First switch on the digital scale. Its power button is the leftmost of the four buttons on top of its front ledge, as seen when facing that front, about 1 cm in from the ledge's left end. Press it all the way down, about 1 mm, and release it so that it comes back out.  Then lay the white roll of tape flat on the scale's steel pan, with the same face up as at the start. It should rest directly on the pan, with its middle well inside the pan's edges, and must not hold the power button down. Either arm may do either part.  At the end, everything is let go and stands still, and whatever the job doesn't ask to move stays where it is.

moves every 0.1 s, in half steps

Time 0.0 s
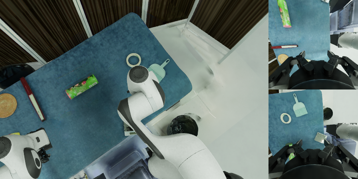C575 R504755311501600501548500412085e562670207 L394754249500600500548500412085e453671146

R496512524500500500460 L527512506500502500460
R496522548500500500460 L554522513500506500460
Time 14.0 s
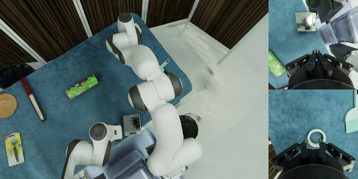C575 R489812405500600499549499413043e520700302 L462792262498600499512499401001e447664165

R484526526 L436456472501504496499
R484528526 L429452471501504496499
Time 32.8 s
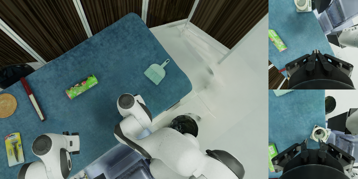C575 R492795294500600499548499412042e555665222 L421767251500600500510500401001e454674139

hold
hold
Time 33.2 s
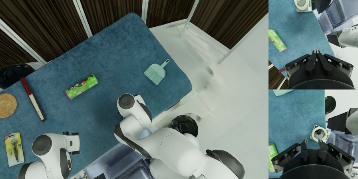C575 R492795293500600499548499412042e555665222 L421767251500600500510500401001e454674139

hold
hold
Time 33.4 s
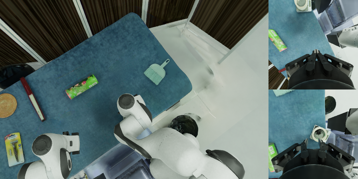C575 R492795293500600499548499412042e555665222 L421767251500600500510500401001e454674139

hold
hold
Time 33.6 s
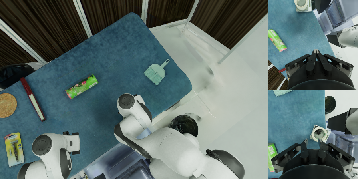C575 R492795293500600499548499412042e555665222 L421767251500600500510500401001e454674139

done
